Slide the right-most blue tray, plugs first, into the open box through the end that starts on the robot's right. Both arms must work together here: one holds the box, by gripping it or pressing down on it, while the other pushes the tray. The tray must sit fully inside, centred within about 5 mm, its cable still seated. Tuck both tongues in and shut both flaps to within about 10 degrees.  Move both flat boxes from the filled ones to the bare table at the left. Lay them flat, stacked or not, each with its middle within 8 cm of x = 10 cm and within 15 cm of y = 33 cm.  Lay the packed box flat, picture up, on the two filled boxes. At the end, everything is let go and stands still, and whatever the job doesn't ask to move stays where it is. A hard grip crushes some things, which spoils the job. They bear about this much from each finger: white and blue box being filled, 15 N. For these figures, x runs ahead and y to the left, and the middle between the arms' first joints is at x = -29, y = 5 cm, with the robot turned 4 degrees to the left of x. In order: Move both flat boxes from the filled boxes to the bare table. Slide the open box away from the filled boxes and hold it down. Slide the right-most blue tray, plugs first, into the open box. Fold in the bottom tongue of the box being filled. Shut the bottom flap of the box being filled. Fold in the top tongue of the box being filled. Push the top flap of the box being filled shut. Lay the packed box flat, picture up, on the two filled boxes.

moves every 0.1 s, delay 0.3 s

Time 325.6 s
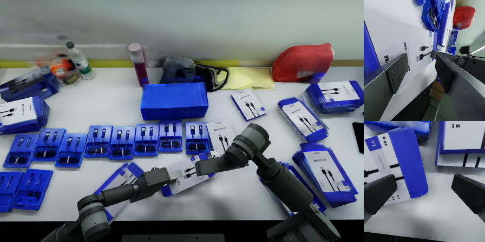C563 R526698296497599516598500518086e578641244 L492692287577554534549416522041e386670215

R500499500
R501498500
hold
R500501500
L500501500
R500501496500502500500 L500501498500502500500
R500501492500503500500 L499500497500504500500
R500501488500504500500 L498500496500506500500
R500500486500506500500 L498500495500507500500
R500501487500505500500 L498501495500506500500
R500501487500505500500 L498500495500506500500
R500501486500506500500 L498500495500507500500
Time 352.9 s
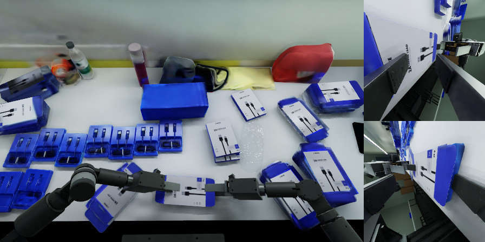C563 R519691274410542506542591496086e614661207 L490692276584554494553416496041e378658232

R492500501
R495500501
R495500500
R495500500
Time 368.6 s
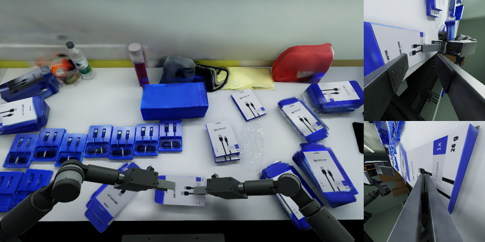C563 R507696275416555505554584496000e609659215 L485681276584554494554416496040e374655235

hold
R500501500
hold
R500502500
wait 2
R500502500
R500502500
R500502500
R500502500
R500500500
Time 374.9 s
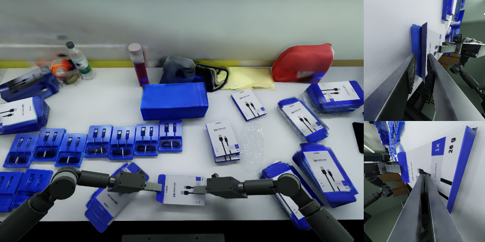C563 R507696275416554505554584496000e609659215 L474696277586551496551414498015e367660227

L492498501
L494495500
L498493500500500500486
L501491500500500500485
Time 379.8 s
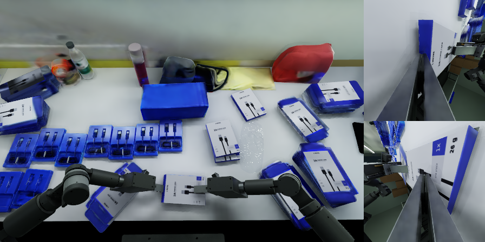C563 R507696276416554506554584496000e609659215 L477701277573568496568427496000e372656233

L502500500
L502500500
L502500499
L502500500
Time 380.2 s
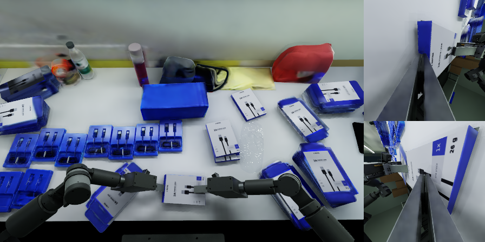C563 R507696276416554506554584496000e609659215 L477700278573568496568427496000e373657233

hold
L502500500
L500500500
L500500500
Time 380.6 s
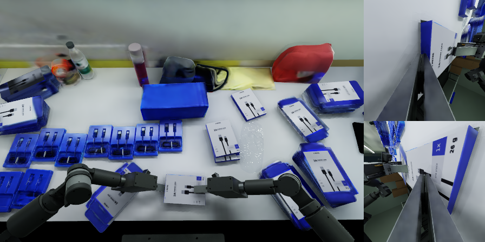C563 R507696276416554506554584496000e609659215 L478701278573568496568427496000e374657233

L500499500
hold
R511487500500500497500
R521474500500499493500
R529470501501499491500
R533472500500499490500
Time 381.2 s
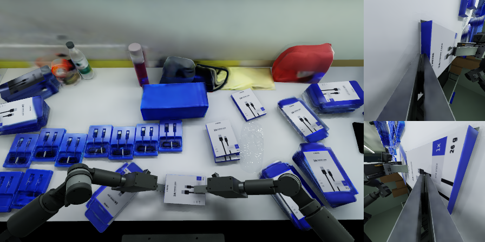C563 R508695275417556504556583495000e611657216 L478701278573568496568427496000e374657233

R520485500500499494500
R505495501
hold
hold
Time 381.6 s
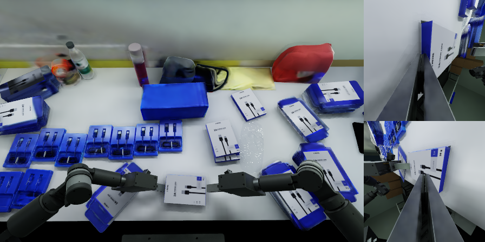C563 R519685275424565504565576496000e617651220 L478701278573568496568427496000e374657233

hold
R500517501500500499500e497504497
R501549501500500497500e492512491
R502557498499500496500e491513489
R501529497e496507494
R500505499
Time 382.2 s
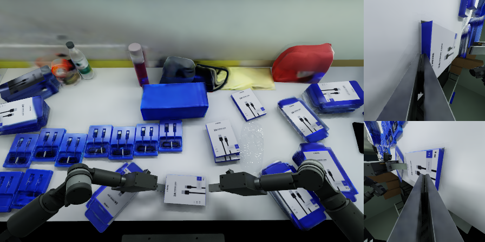C563 R520691275425567504566575497000e617651220 L478701278573568496568427496000e374657233

hold
hold
hold
R499500500
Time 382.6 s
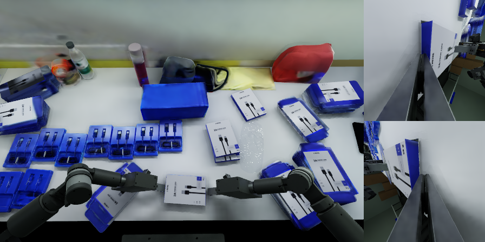C563 R521702274428569503569572496000e615654217 L478701278573568496568427496000e374657233

R498500500
R498500501
R498500501
hold
R499500500
R498500500
R498500500
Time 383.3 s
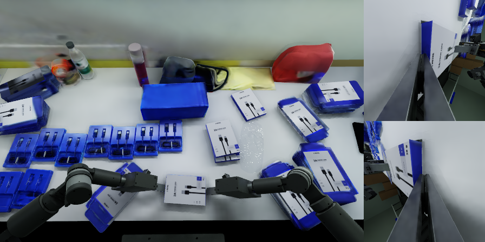C563 R520702275427569503569573496000e614655218 L478701278573568496568427496000e374657233

R498500500
hold
R499500500
R498501500
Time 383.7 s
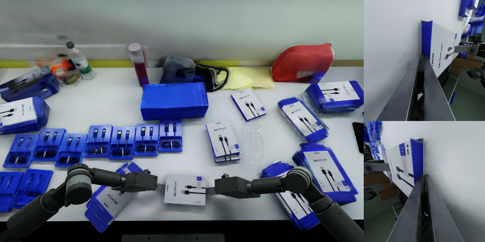C563 R519702275427569503569573496000e614655218 L478701278573568496568427496000e374657233

R498501500
R500500500
R500500500
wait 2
R499500497 L499500498500501500500
R498500494500502500500 L498500496
R497500490500504500500 L497500494500503500500
R496501487500504500500 L497501493500505500500
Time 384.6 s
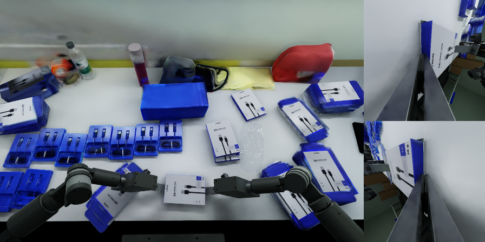C563 R519702275428569503569573496000e614655218 L477701278573569496568427496000e374657233

R498501491 L498500495
R498500491500502500500 L498500495500503500500
R496500488500504500500 L497500493500504500500
R497500491 L498500495
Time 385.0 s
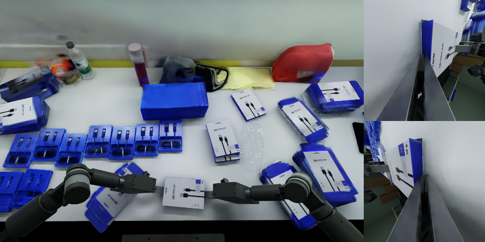C563 R518702271428569507569572492000e616656214 L476701275572569493568427493000e373656233

R497500491500502500500 L497500495500502500500
R496500488500504500500 L497500493500504500500
R497501491 L498500495500503500500
R497500491500502500500 L498500495500503500500
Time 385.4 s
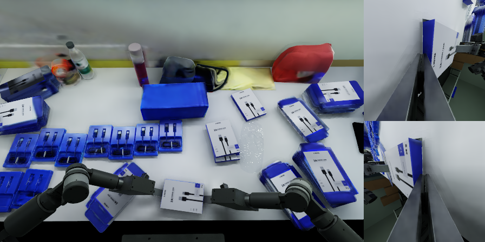C563 R516702267428569509568572490000e617656211 L475702273572569490568427491000e372656233

R496500488500504500500 L497500493500504500500
R497500491 L498500495
R497500491500502500500 L498500495500503500500
R496500489500504500500 L497500494500504500500
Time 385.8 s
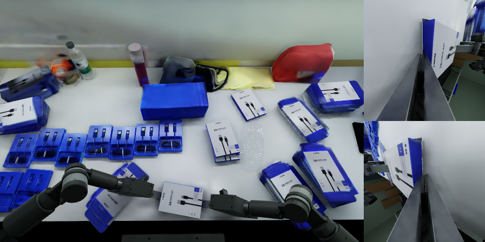C563 R515702263429569513568572486000e618657208 L474702271572569486567427487000e372656233

R497500491 L498500495
R497500491500502500500 L498500495500503500500
R496500489500503500500 L497500493500504500500
R497500491 L498499495
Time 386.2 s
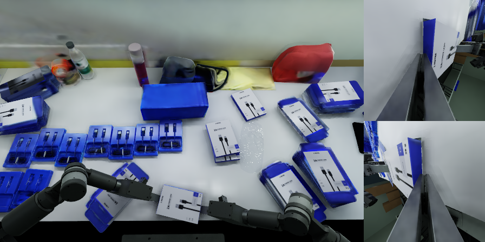C563 R513702258430569516567572483000e619658204 L473702268571569483567427484000e371655234

R497500491501503500500 L498500495500503500500
R496500489500504500500 L497500493500504500500
R496500491 L498499495
R497500494500502500500 L499500497500502500500
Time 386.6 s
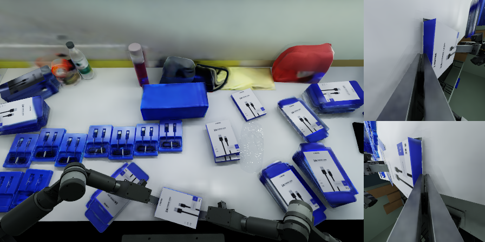C563 R512702255430569519566572481000e619659201 L472702266570569480566427481000e371655234

R498500494 L499500496
R502500494 L495500498
R507500496 L492500502
R507498493501502502500 L494498502
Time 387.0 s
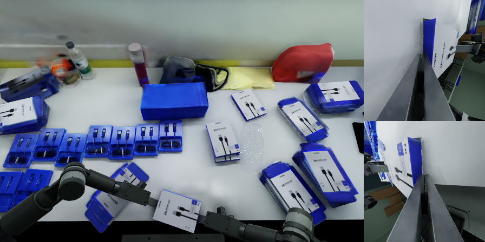C563 R510702251431569522566572478000e619660198 L471701264569569477565427478000e370655234

R504496489502504503500 L497496501
R503496487503504504500 L498496501
R503495487503503504500 L498497501
R504495487502503504500e504499471 L498496501
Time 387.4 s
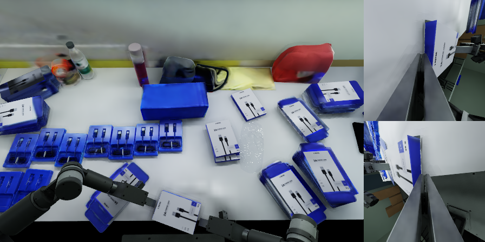C563 R512701247430567524563574478000e621660192 L469701264569568477565427478000e369654234

R503495489502503503500e502500472 L498496500
R498498489504505506540 L497494501
R495499489506507509540 L496492502
R496500490504506507524 L496493502
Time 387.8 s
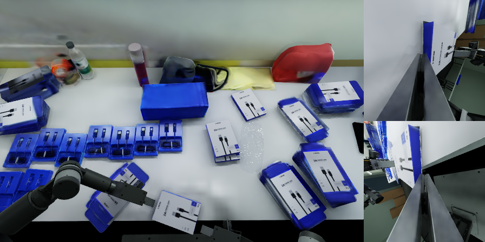C563 R513699243428562530558578478000e624659182 L469699264569568477565427478000e368654234

R494500490505507507500 L496493501500501500540
R493500490507508509500 L495492502500501500540
R494501490504506508500 L496493502500500500521
R495501493505507509500 L496492502
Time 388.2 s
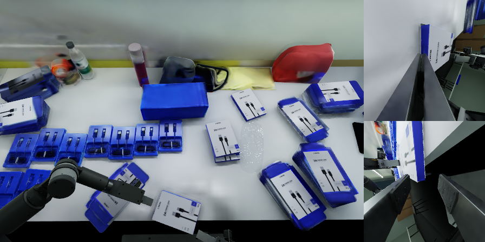C563 R511698239425551541547586479042e624657169 L467697265569568477565427478009e367653235

R494501493507508510500e492498480 L495491503
R496502494504505506500 L496494502
R497502499503505507500 L497494501
R497503501505507508500 L496493502
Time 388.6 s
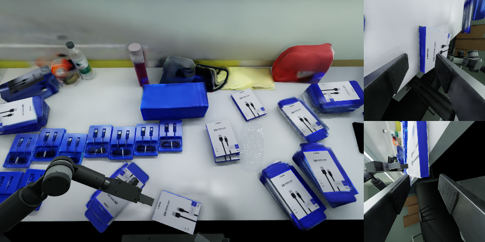C563 R508698236424537554533593484042e622656158 L465693266569568477565427478040e366651236

R497503500505506507500 L496493502
R497502501505505507500e494506505 L496494502
R498503502505505507500 L497494502
R499502502504505506500 L497494502
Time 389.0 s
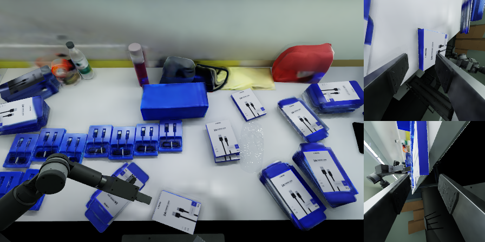C563 R507700235426524563521597488042e618657156 L464690267569568477565427478040e365650237

R498501502504505505500 L497495501
R498502502503504505500 L497496501
R498502502503503505500e494507509 L498496501
R499501502503504504500e494507510 L498496501
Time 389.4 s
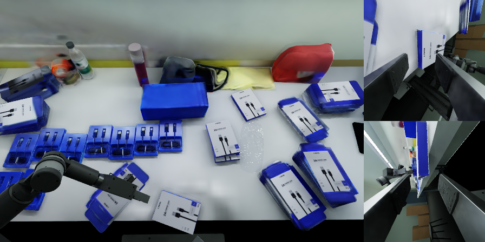C563 R506701236430513570511599494042e615660157 L462688267569568477565427478040e364649237

R500501502502504504500 L498496501
R499501502502503504500 L498497501
R499501502503502503500 L498497501
R499501501502501502500 L498498501
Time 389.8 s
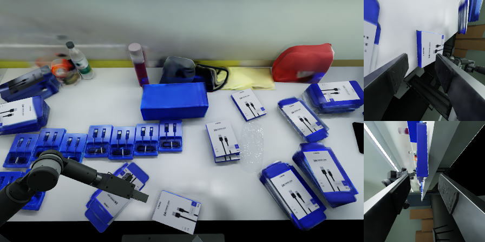C563 R506701237432506574505600497042e612662159 L462686268569568477565427478040e363648238

L499498501
L499498500
L499498500
L499498501
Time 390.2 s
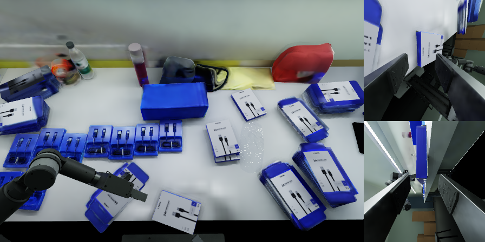C563 R505702237434502575502600499042e609664160 L461685268569568477565427478040e363647238

L499498501
L498498500
L498498500
L499498501
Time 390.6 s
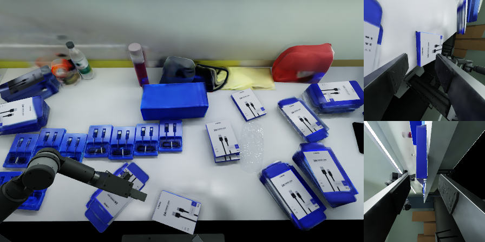C563 R505702237434501575501600499042e609664160 L461684268569568477565427478040e363647238

L499498501
L499498501
L499498500
hold
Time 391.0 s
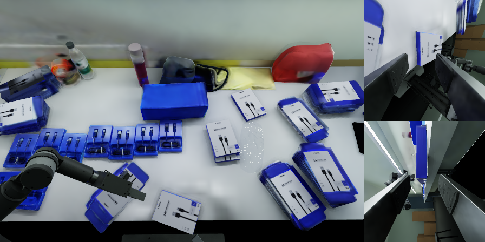C563 R505702237434501575501600499042e609664160 L460683269569568477565427478040e362646238

Re502501505
Re502501505
hold
hold
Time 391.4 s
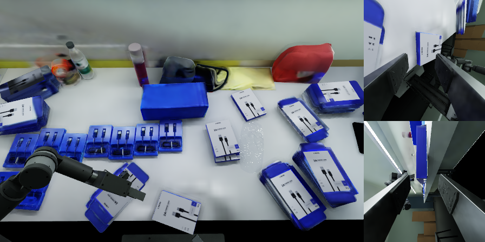C563 R505702237434501575501600499042e609664160 L460683269569568477565427478040e362646239

hold
hold
R496500505
R493499510
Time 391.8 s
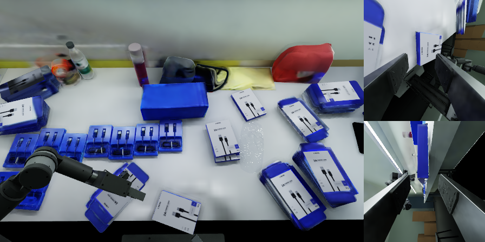C563 R505701238434501575501600500042e609664162 L460683269569568477565427478040e362646239

R492499511
R491499511
R491499511
R491499511
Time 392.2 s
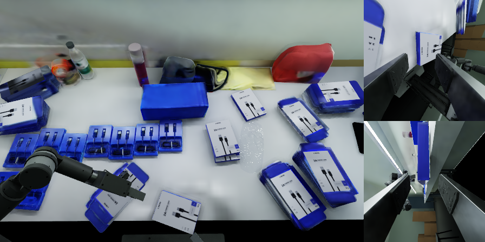C563 R503701240434501575501600500042e607665163 L460683269569568477565427478040e362646239

R492499511
R495500507500499500495
R499500502500499500495
R500500501500500500495
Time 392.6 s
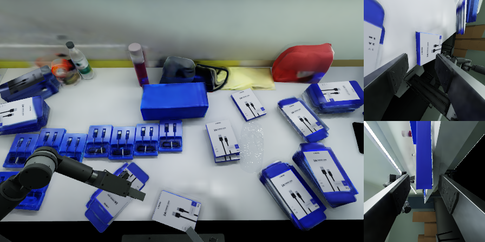C563 R499701245434501575501600500042e605667165 L460683269569568477565427478040e362646239

R500500500500500500495
R500500500500500500495
R500500500500500500495
R500500500500500500495
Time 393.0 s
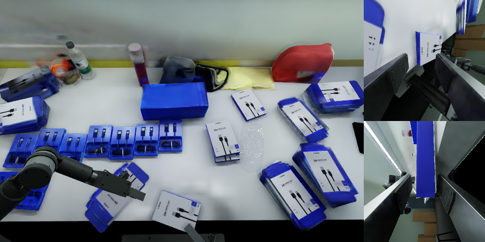C563 R499701246434500575501600500036e604668166 L460683269569568477565427478040e362646239

R500500500500500500495
R500500500500500500495
R500500499500500500495
R500500500500500500495
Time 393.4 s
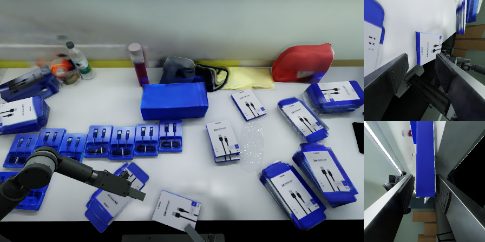C563 R499701246434500575500600500030e604668166 L460683269569568477565427478040e362646239

R500500500500500500495
hold
hold
hold
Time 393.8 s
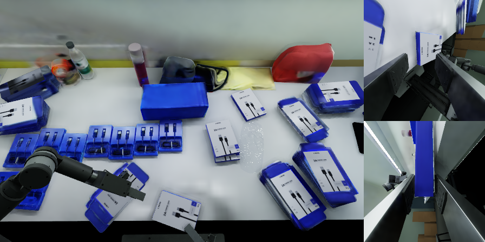C563 R499701246434500575500600500024e604668166 L460683269569568477565427478040e362646239

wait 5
R500491501500501500500
R500482503499502500500
R499468510497507498500
R499457517495511497500
R498453519494513498500
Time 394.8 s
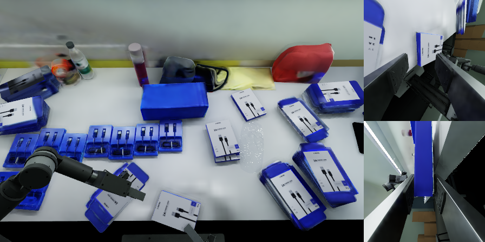C563 R499698246434501576501600500024e603667164 L460683269569568477565427478040e362646239

R499453520494514498500
R499473511495508500500
R501494503498502501500
hold
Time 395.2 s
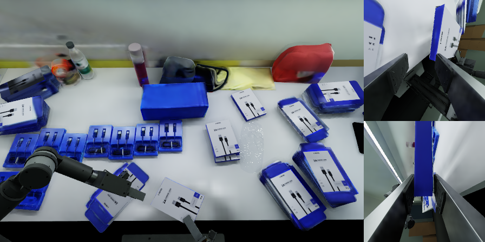C563 R498678254450510586507599493024e591664146 L460683269569568477565427478040e362646239

hold
hold
hold
R500499502500501501500e498501501
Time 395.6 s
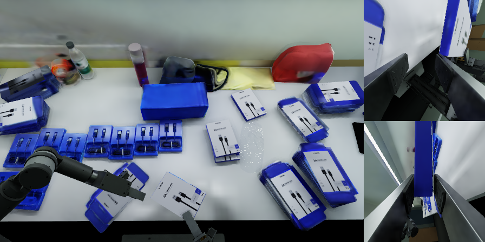C563 R498676255451511587506599491024e582661140 L460683269569568477565427478040e362646239

R503497510501503502500e496504506
R507495520502506503500e495509513
R511492529503510504500e493513521
R515492535503512504500e491515527
R518495540502514504500e489516532
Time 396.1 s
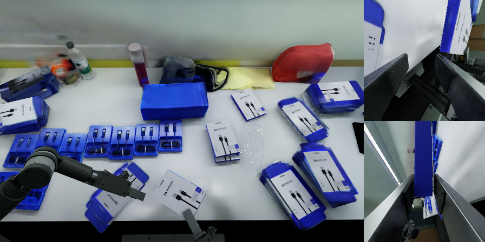C563 R499676258453510588504600491024e581663142 L460683269569568477565427478040e362646239

R521498543501516504500e488516537
R524501544500517503500e487514541
R526504543499518501500e487512544
R526507540498518499500e486509546
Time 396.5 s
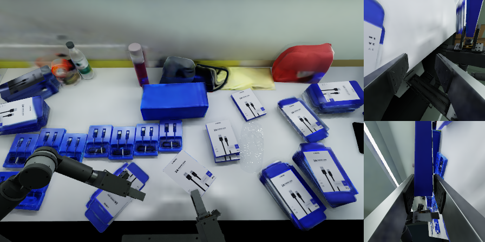C563 R507674276474504596496600495024e577669156 L460683269569568477565427478040e362646239

R526509537496517497500e486506545
R527509533495517496500e487502544
R526508528495516495500e487500542
R524507522495515494500e489497537
